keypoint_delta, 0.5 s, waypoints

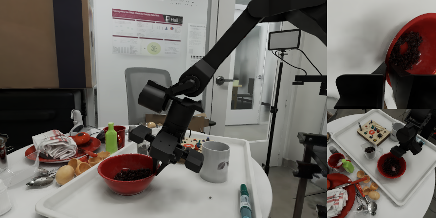R -12 246 462, -33 94 9, -90 -34 26, 2. Camera 305, 0 18 98, 100 -2 0

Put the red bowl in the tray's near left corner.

R505474496495498501503501499
